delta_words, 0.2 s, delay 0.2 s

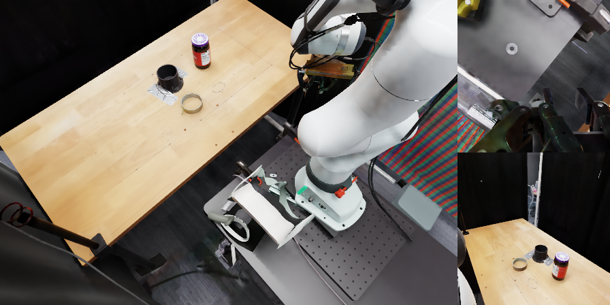R 284 822 652, -3 98 -19, -99 0 15, 32. Camera 913, -1 89 46, 100 1 0

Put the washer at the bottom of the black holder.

R right 42 down 16 near 37 cw 6 open 1
